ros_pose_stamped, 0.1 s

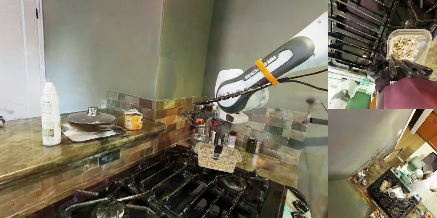R 465 -168 123, 1 -6 -100, 39 -92 6, 3. Camera 232 491 436, 61 -77 -20, -77 -64 9
pose: {position: {x: 0.4652, y: -0.1680, z: 0.1233}, orientation: {x: 0.979, y: 0.200, z: -0.002, w: 0.030}}
gripper: {position: 0.0030}

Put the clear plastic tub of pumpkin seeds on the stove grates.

pose: {position: {x: 0.4836, y: -0.1736, z: 0.1224}, orientation: {x: 0.980, y: 0.195, z: 0.010, w: 0.048}}
gripper: {position: 0.0004}
